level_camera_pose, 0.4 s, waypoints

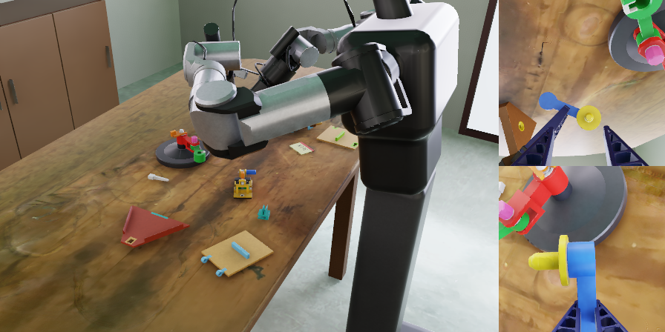R -41 691 1414, -70 69 -19, 7 33 94, 12. L -74 617 1287, 2 84 54, -99 -6 12, 38. Camera 788, 0 51 86, 100 0 0
R490673604430569481507533594012 L481654572502584554401494512038

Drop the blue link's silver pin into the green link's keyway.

R485667595413547486511546588000 L481654573503583556401495512039
